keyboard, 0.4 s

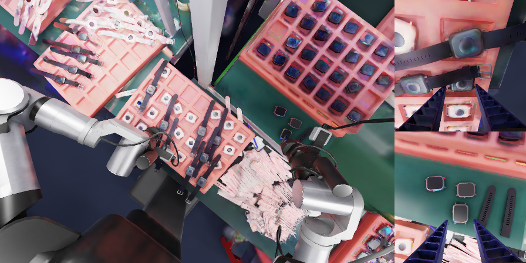R 348 650 -52, 21 86 46, 91 -1 -40, 46. L -191 749 -59, 1 100 0, -56 1 -83, 50. Camera 801, -1 100 -4, 100 1 0

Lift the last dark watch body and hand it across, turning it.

L> f5 s1 x2
